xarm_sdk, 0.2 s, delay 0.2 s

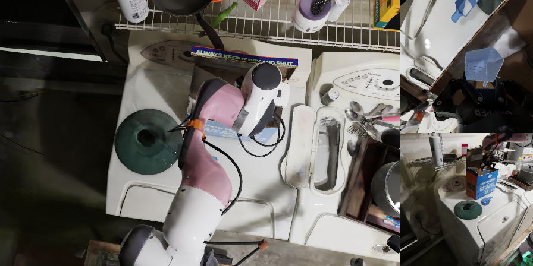R 639 -186 218, 11 1 -99, 70 71 9, 66. Camera 256 -96 1401, 21 4 -98, 17 -98 0
arm.set_servo_cartesian([638.6, -186.2, 217.9, 175.0, 4.1, 134.7])
arm.set_gripper_position(633)

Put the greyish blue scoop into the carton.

arm.set_servo_cartesian([637.9, -192.4, 166.2, 174.0, 0.4, 134.5])
arm.set_gripper_position(252)
